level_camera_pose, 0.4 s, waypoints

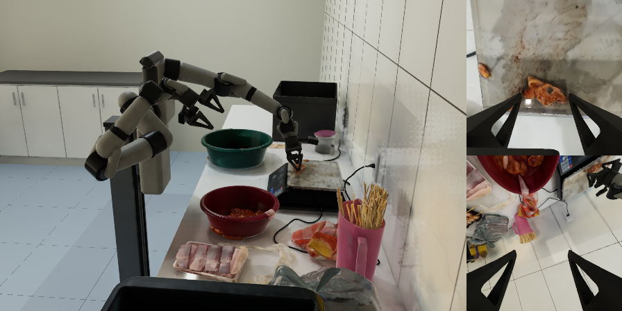R -59 421 1516, 79 61 -7, 37 -39 85, 89. L 275 722 1861, 27 96 -2, -9 0 -100, 82. Camera 847, 0 34 94, 100 0 0
R485605629579561493537461585089 L569681715527596498491500400082

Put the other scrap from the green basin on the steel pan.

L568676717527596497491499400084
